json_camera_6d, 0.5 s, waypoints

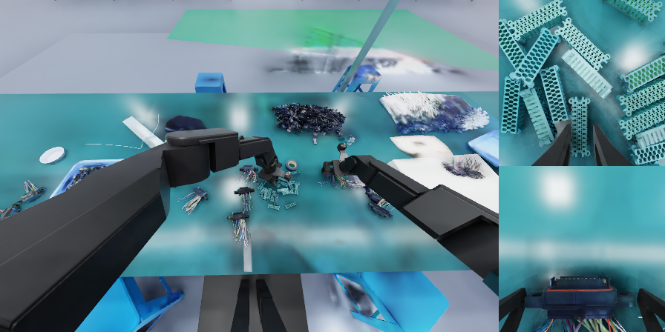R 412 23 686, -1 21 98, 100 -4 2, 100. L 115 74 659, 32 67 67, -62 68 -39, 20. Base. Camera 628, 0 -50 -87
{"right": {"position": [0.412, 0.023, 0.686], "rotation": [-0.041, -0.977, 0.208, 0.999, -0.037, 0.022], "gripper": 0.100}, "left": {"position": [0.115, 0.074, 0.659], "rotation": [0.716, 0.295, -0.632, -0.621, 0.682, -0.385], "gripper": 0.020}, "base": [0.000, 0.000, 0.000]}

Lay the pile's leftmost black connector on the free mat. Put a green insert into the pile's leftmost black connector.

{"right": {"position": [0.412, 0.024, 0.687], "rotation": [-0.039, -0.977, 0.210, 0.999, -0.035, 0.022], "gripper": 0.100}, "left": {"position": [0.114, 0.073, 0.661], "rotation": [0.722, 0.293, -0.626, -0.616, 0.684, -0.390], "gripper": 0.021}, "base": [0.000, 0.000, -0.001]}
